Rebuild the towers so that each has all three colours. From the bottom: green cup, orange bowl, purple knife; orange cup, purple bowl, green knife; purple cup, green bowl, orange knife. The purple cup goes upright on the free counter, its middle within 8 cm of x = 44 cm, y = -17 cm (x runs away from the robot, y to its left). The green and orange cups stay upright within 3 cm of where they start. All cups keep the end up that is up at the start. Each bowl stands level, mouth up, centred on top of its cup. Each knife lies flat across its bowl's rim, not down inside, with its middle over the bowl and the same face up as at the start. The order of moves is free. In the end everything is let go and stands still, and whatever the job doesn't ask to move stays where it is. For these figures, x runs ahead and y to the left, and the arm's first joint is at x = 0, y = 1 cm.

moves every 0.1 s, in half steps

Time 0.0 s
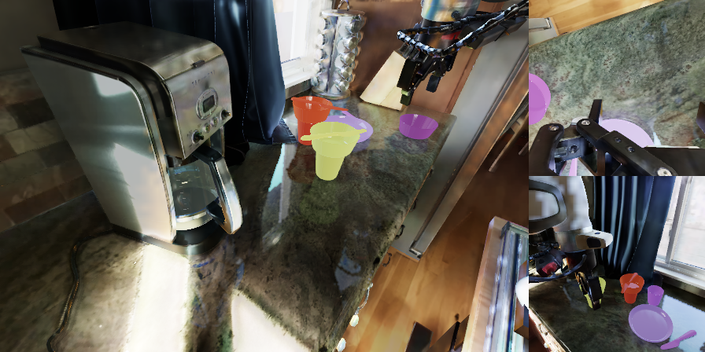C537 R592559400511599513416516449088e650458298

R486506526498498502460
R471512552496496504460
R459518575496496506460
R451522589492494506460
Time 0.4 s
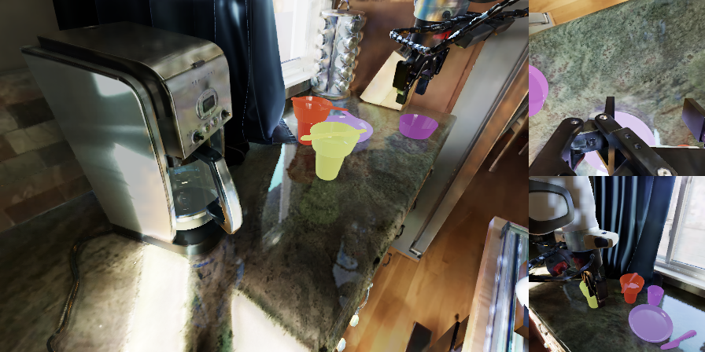C537 R589559406510599513416515448062e646457302

R447526595490492506467
R447526597490492506477
R445526597490492508486
R445524597490492508495
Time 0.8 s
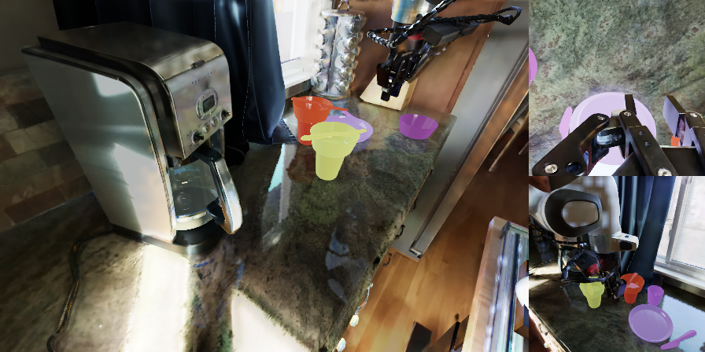C537 R583563418506599509417510446034e638457316

R445522597492490508500
R445522597492490508500
R443522597492490508500
R445524595490490508500
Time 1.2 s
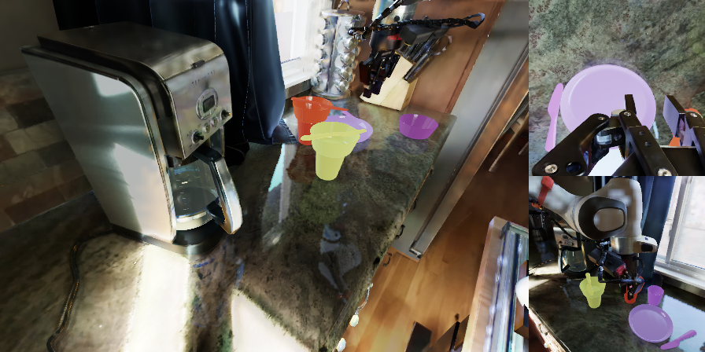C537 R576565429502600507418506443034e630459326

R447524597490490508500
R449524595488490508500
R453522595488490506500
R453522595488490506500
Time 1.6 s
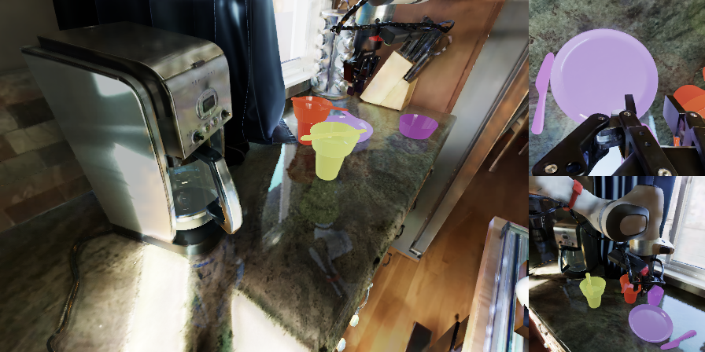C537 R568569443497600503421500439034e621465340

R453522597488490506500
R451522595488490506500
R449522595488490506500
R447524595488490506500
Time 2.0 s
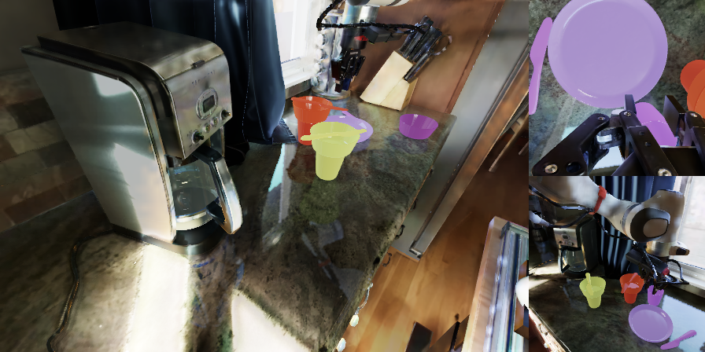C537 R562571456495600499423495436034e615474352

R449522589488490508500
R459518569490492506500
R465516560492494506500
R469512552494494506500
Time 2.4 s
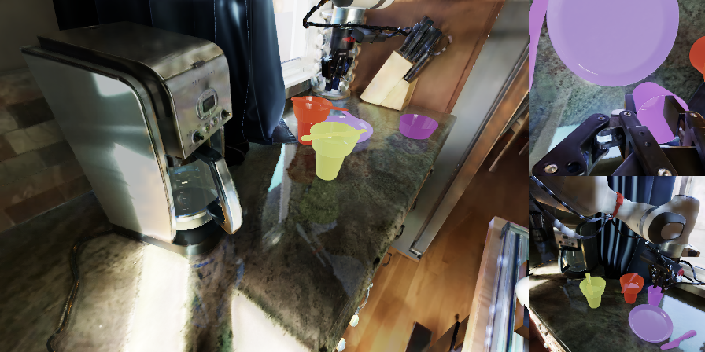C537 R557574466493600496425492435034e610484362

R471510546494494506500
R474508538494494504500
R478508532494496504500
R480508528494496504500
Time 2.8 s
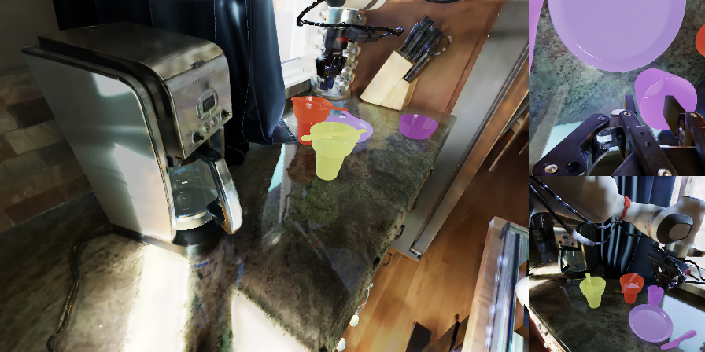C537 R554575471493600495426491434034e609491367

R482508524494496504500
R484506522494496504500
R484506520494496506500
R486506518496496506500
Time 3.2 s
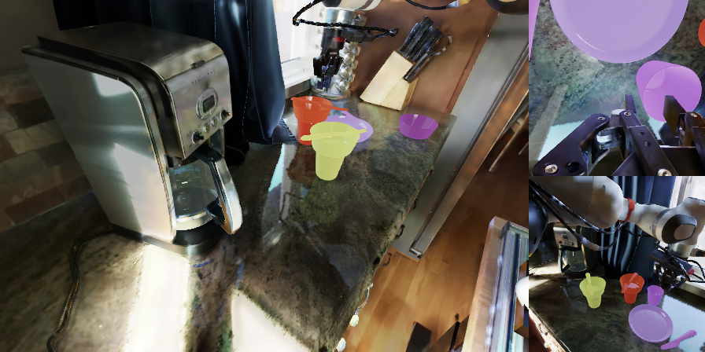C537 R552576474492599493426490433034e607497370

R490506514496496504500
R494504508496498504500
R496502502496498504500
R496502500496498504500
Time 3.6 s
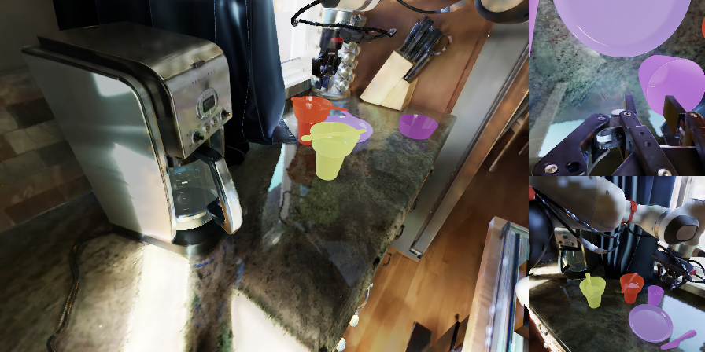C537 R551576476492599494426490433034e607499372

R498500496496498504500
R498500496496498504500
hold
hold
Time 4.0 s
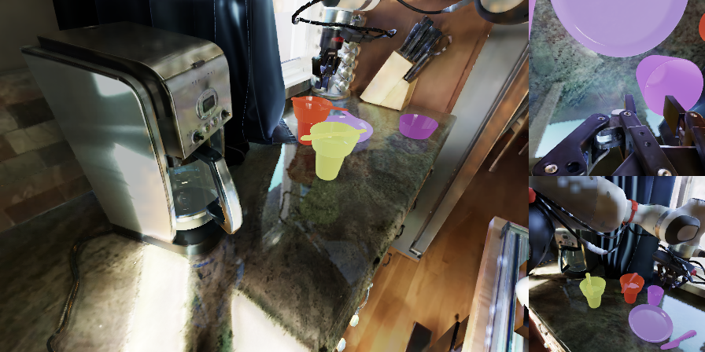C537 R551576476491599492427488433034e607500372

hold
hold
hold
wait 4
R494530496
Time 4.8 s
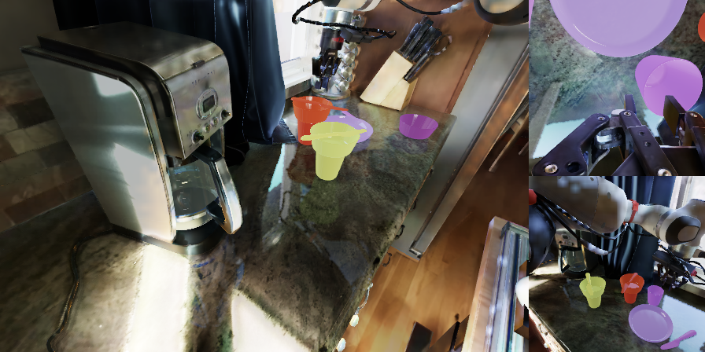C537 R551576476490599492427487433034e607500373

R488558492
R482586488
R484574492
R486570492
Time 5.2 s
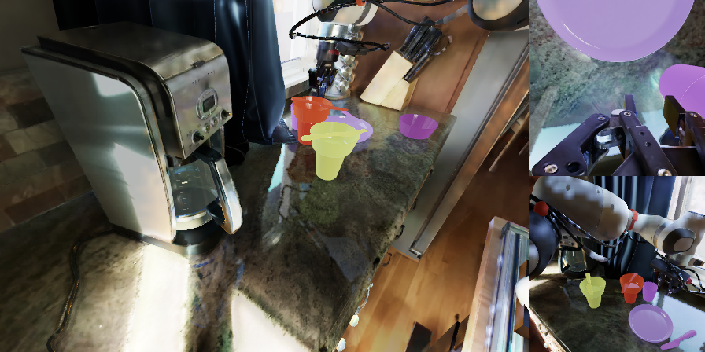C537 R549586474490599490428486432034e606503373

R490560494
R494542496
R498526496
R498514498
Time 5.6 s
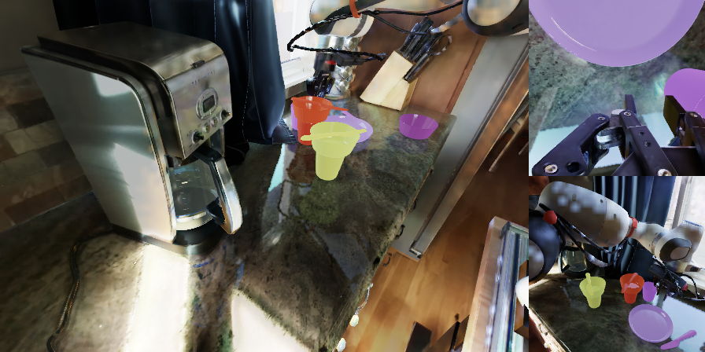C537 R548593474491599490427486433034e605504374

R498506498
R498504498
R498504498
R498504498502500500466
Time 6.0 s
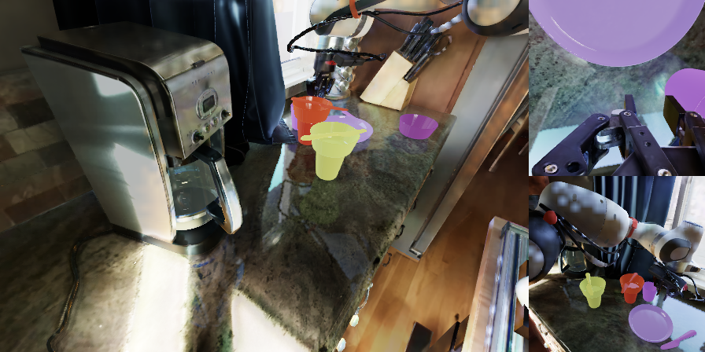C537 R548593474491599490427487433033e605504374

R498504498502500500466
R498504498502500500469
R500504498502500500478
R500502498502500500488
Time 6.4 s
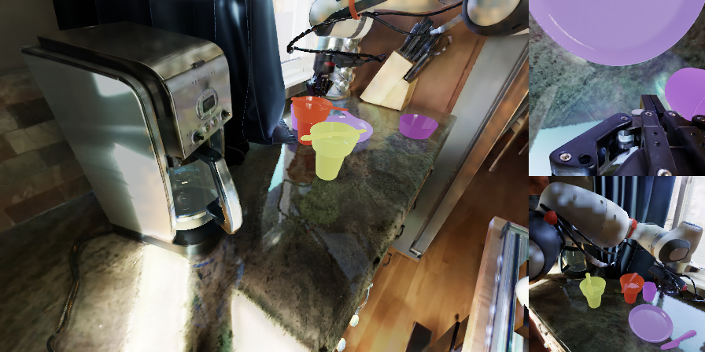C537 R547594474490599491427487432002e605504374

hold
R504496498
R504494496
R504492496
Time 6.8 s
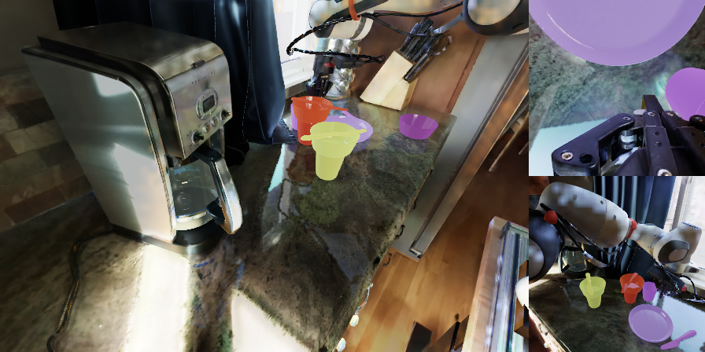C537 R547594474490599491427487432000e605504374

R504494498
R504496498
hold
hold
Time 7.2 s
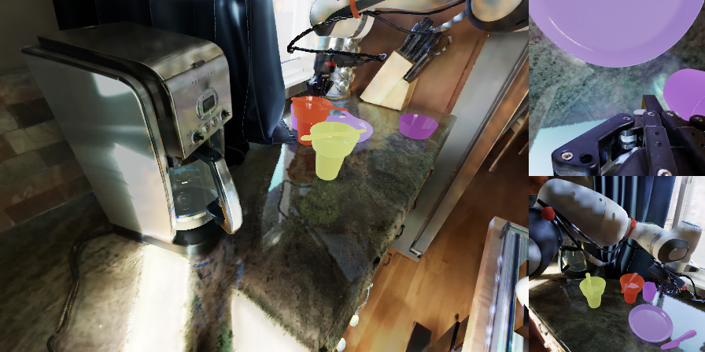C537 R548593473490599491427487432000e605503373

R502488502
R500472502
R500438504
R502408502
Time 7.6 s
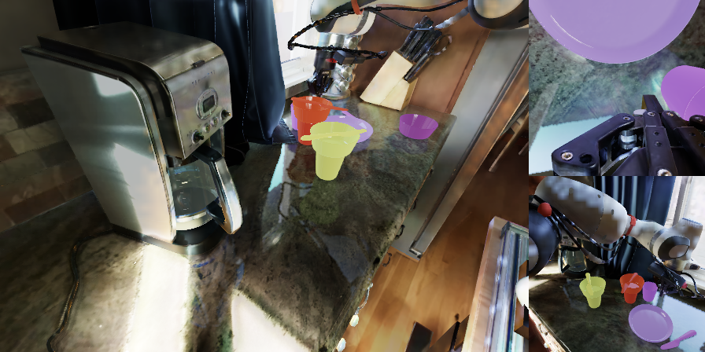C537 R547589474490599492428487432000e606501373

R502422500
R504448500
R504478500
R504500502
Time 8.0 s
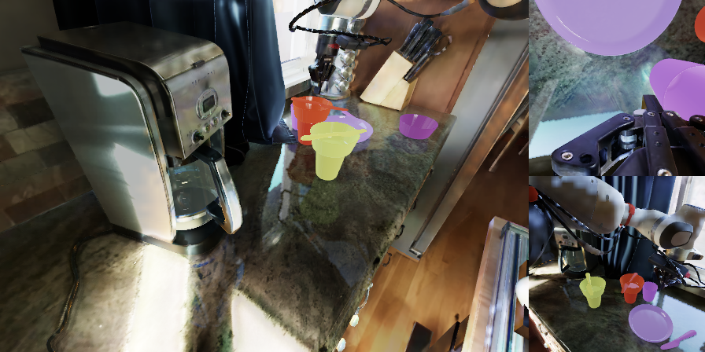C537 R547580473489599493428487432000e607498371

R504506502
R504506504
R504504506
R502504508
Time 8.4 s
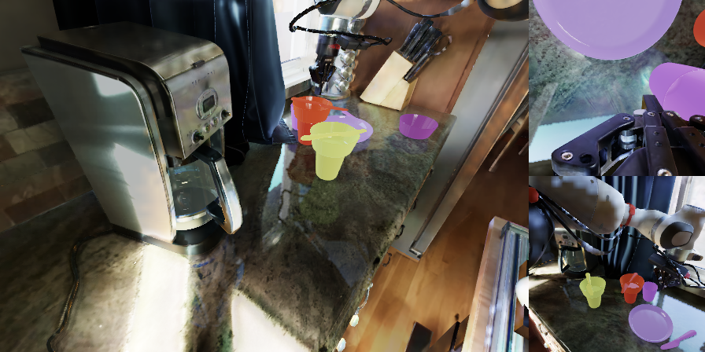C537 R548580473490599491428486432000e607499371

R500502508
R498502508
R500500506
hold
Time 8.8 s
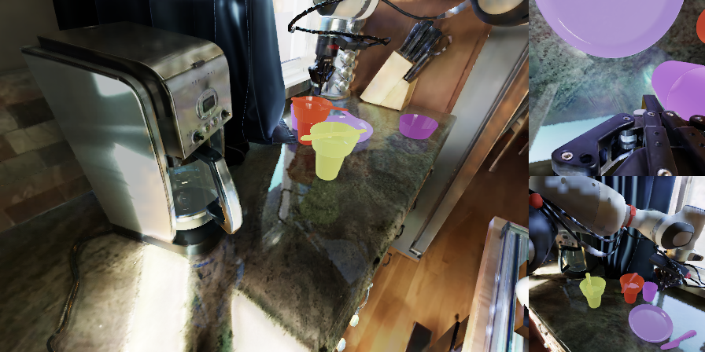C537 R548581474490599491428487432000e606501372

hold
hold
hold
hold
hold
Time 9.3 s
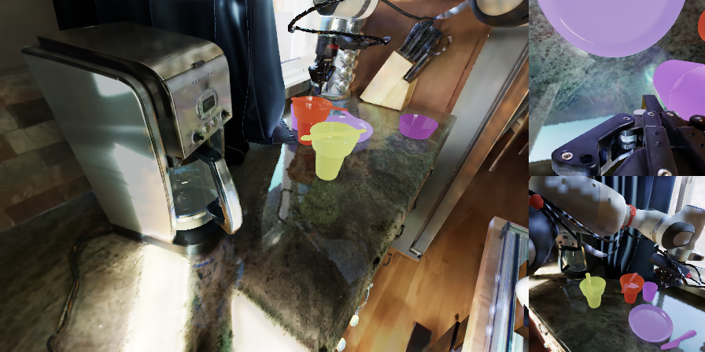C537 R548581474491599492427487432000e606501372

R500500496498500500534
R500500496498500500534
R498500498500500500531
R498498500500500502522
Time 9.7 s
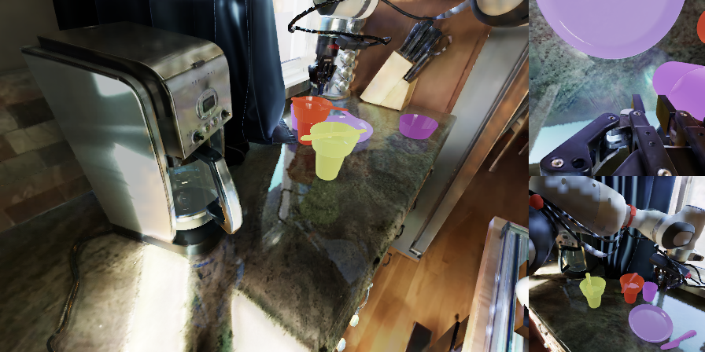C537 R548581474491599491427487432025e606501372

R498498500500500502514
R498498500500500502505
hold
hold
hold
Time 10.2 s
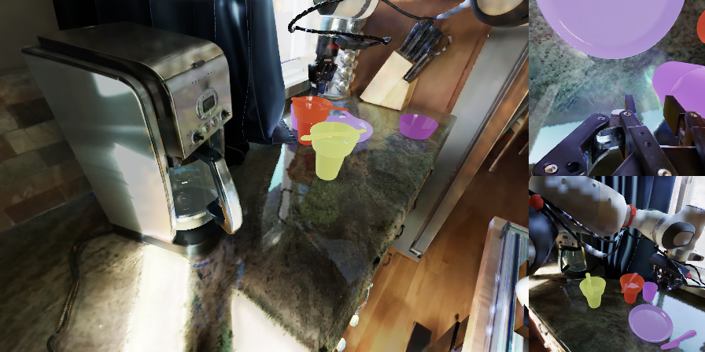C537 R548581474491599491427487433034e606501372

hold
hold
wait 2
R480518488
R460538475
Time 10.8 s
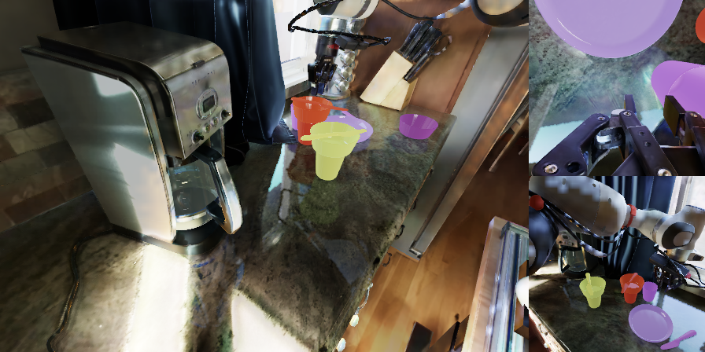C537 R548581474490599491428487432034e606501372

R444554465
R454568469
R472574476
R490558488
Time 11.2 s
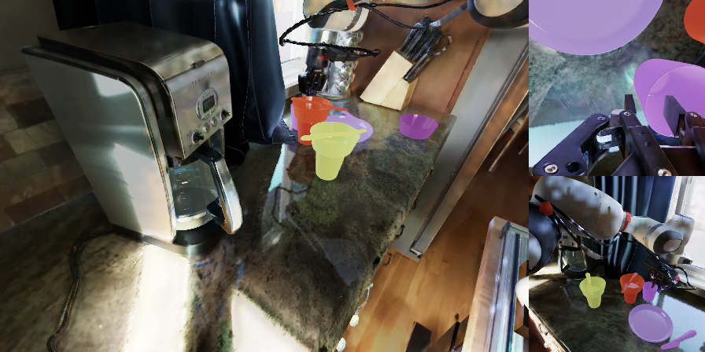C537 R540589469489599491428486432034e604502371

R502540496
R504522500
R504512500
R504508500
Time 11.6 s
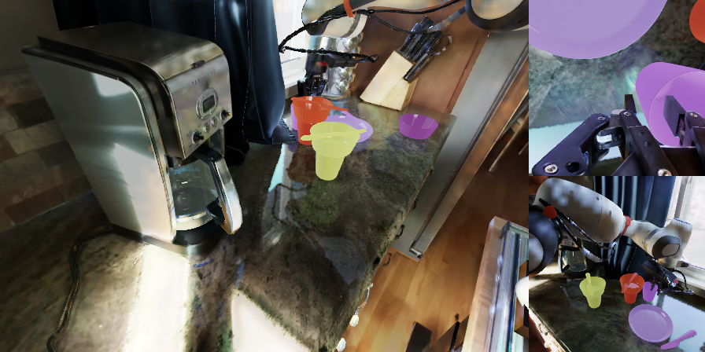C537 R540592469490599491428486432034e603502372

R504510500
R504510500500502498466
R504510500500502498466
R504508500500502498469
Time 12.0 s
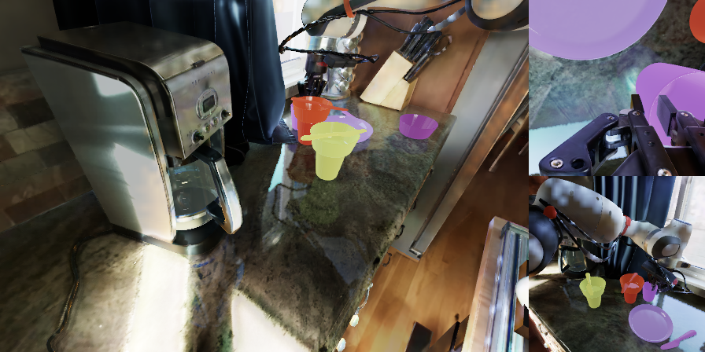C537 R540592468490599490428486432017e603502372

R502506502502500498479
R502504502502500498488
hold
hold
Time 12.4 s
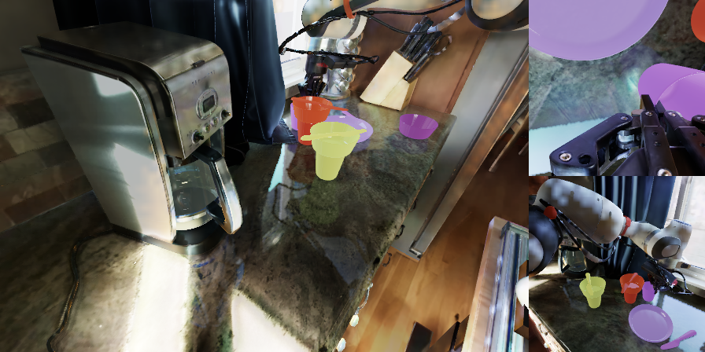C537 R540593469490599491427486433003e603502372

hold
hold
hold
hold
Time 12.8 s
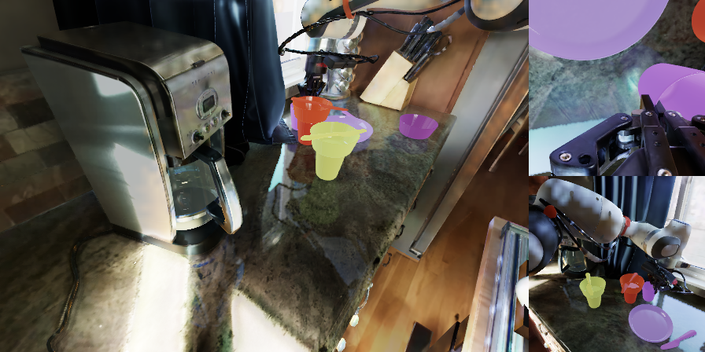C537 R540593469490599491427487432003e603502371

hold
R508486508
R514472514
R526438530
R534404540
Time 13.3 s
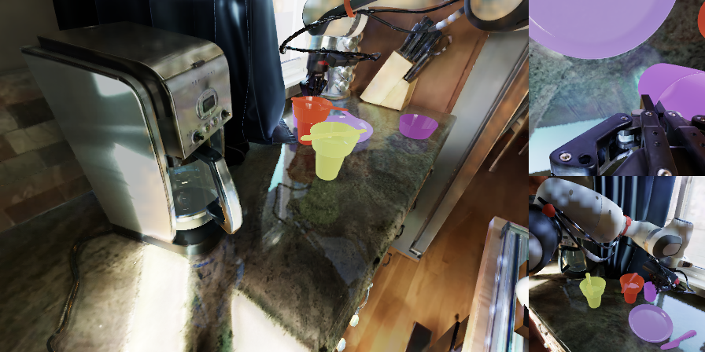C537 R542590471491599492427488433003e603502372

R528412532
R518438522
R506468508
R498488500496496502497
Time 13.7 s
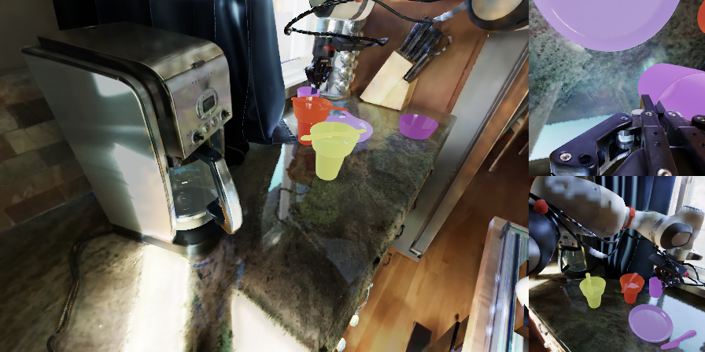C537 R545582475491599493426488434003e605502373

R496492496496496502497
R496492498496496502497
R496492498
R496494500
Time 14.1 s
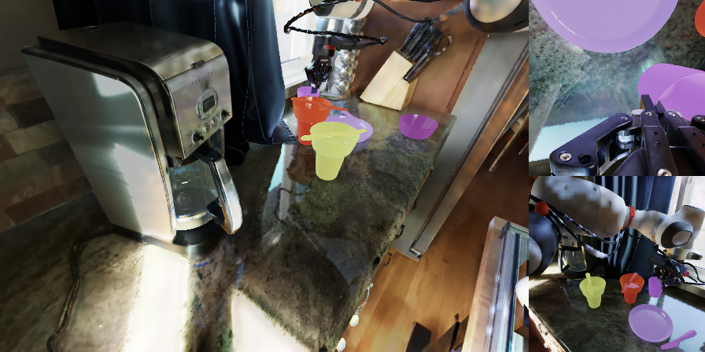C537 R545581474491599492426488433003e605503373

R496496502
hold
hold
hold
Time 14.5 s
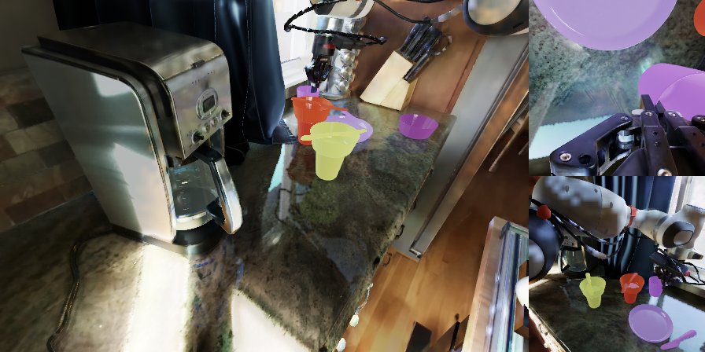C537 R545581475490599491427487433003e605504374

hold
hold
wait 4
R530488498500496500497
R558478497500492500497
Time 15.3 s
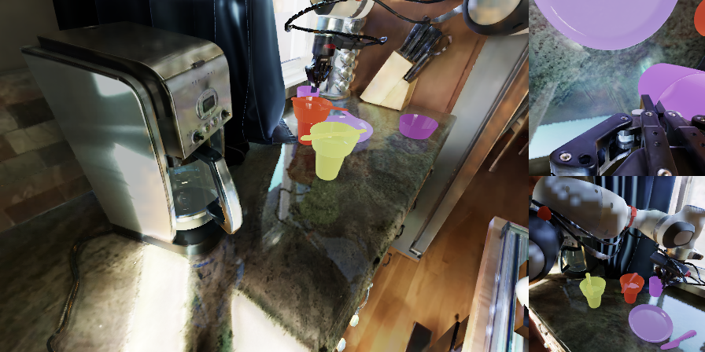C537 R545581475490599491428487432003e605504374

R584468495500488498497
R574470489500490498497
R578472473500488498497
R581478455500486498497
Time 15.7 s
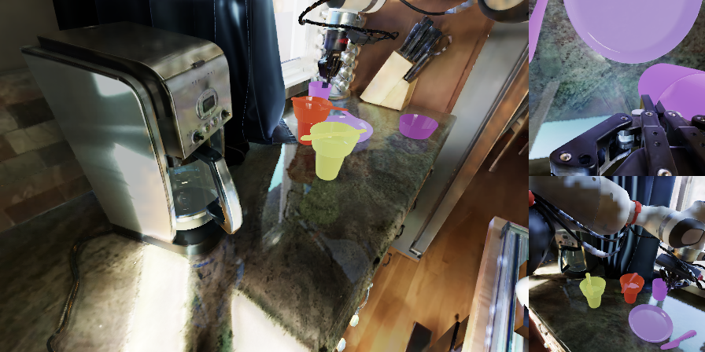C537 R556577476490599490432486428003e610499373

R589482445500482498497
R575486451500486498497
R575488441502486498497
R575490431504484498497
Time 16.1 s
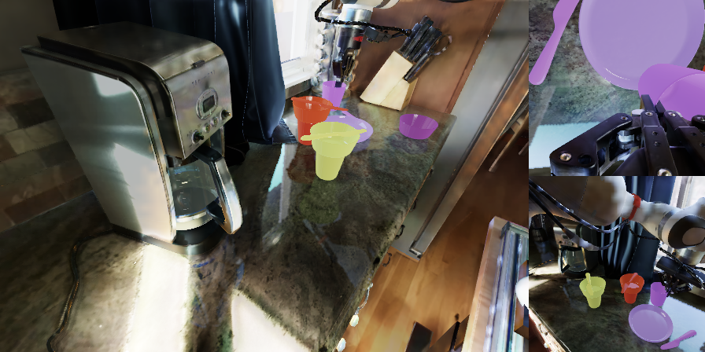C537 R566575471491599488438485423003e614489368

R579492419504480498497
R565492429504484498497
R563494421504484498497
R561496415504482498497
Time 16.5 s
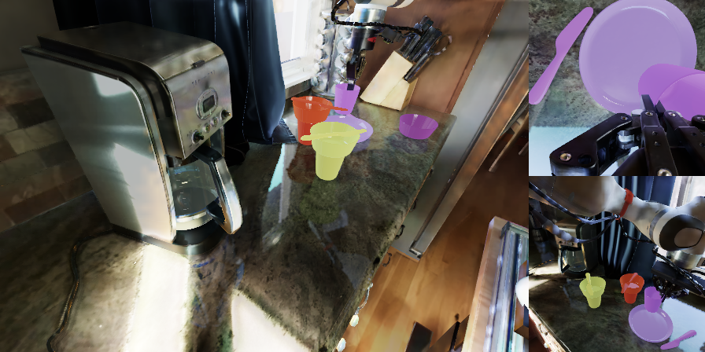C537 R574575463493599487445485418003e618480361

R565500405504480498497
R555500421504484500497
R553500417506484500497
R553504411506484500497
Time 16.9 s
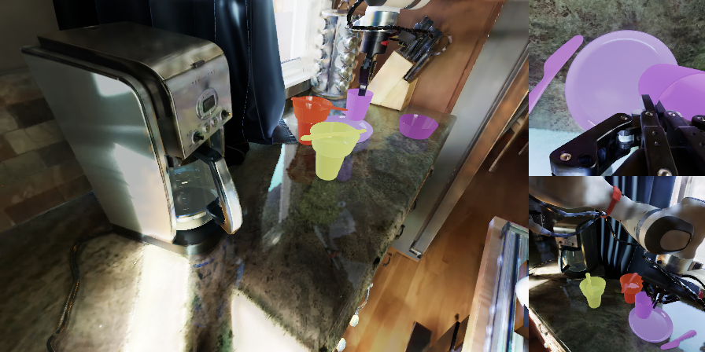C537 R579575454494599486452485414003e621474355

R555508403506482500497
R545504419506486500497
R543508417506486500497
R543514413508484500497
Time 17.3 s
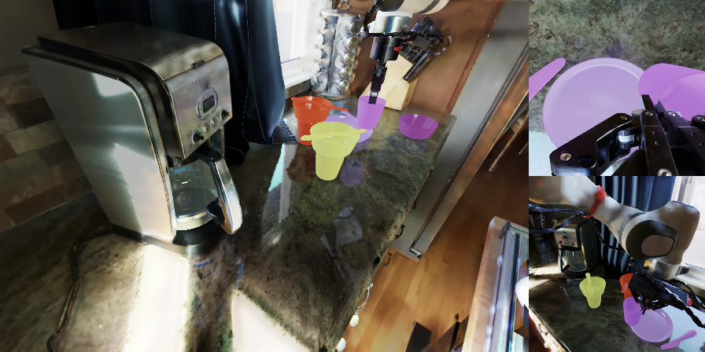C537 R585577442496599485460485410003e625467346

R545520405508482500497
R537516422508486502497
R533526432506488502497
R529532446508490502497
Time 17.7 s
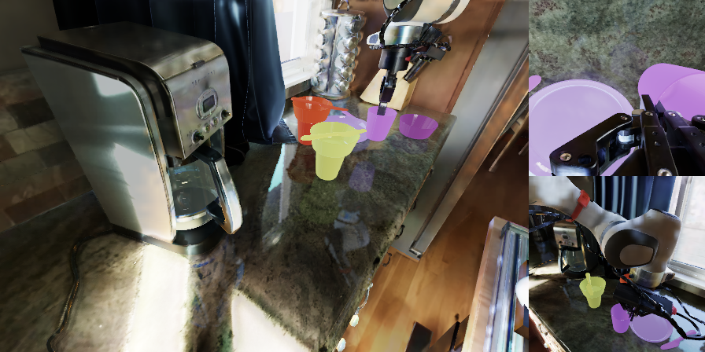C537 R589581431497599485467485407003e628464340

R525538454508490500497
R521536460506490500497
R520530466506492500497
R518520474506494502497
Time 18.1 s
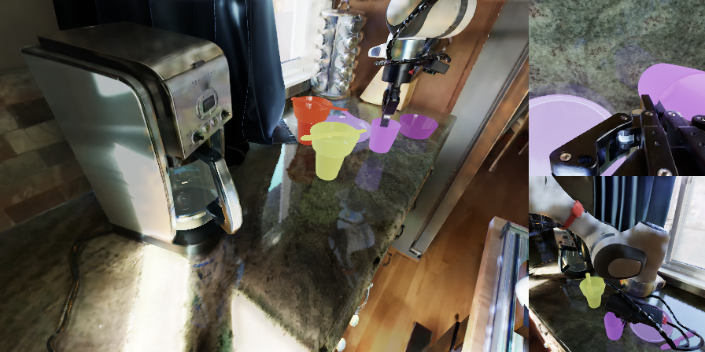C537 R591588426497599484472484405003e628463338

R516514484508496502497
R512510490508498502497
R510510494508500502497
R508510496506500500497
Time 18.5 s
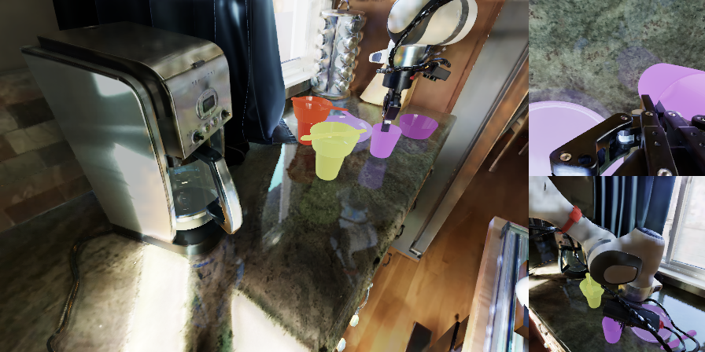C537 R591591424498599485473485405003e628463338

R508508496506500500497
R508508498506500500497
R508510500506500502497
R508508502506502502523
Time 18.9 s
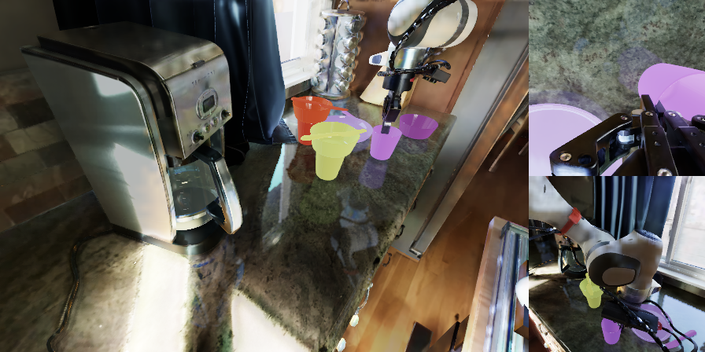C537 R591592424498599485473485405004e628463338

R506506502506502500523
R506504502506502500521
R506504504506502500512
R506504504
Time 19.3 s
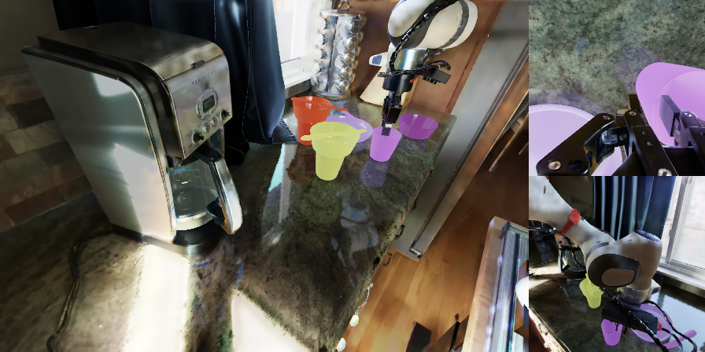C537 R592592424497599486473486405026e628463338

R506504502
R506502500
R506500500
R506496500
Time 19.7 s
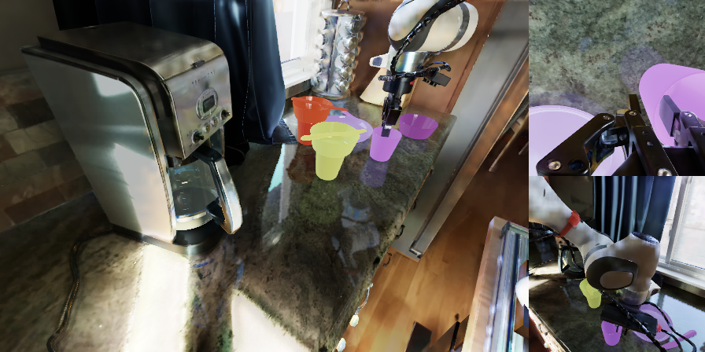C537 R592593424497599487473487405026e628463338

R504494498
R502494498
R500494498
R500496498
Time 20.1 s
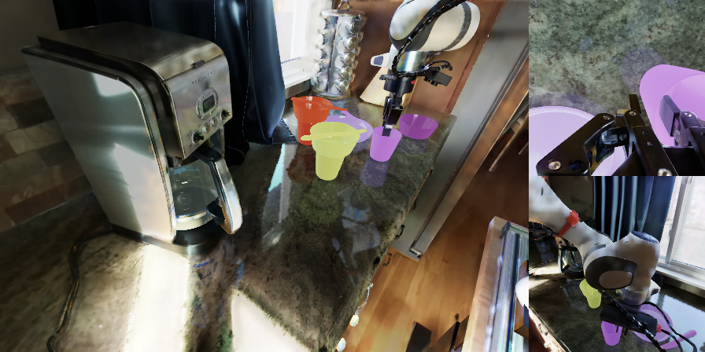C537 R592592424497599488473488405026e628463338

hold
hold
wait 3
R498464504500498500500
R498426508
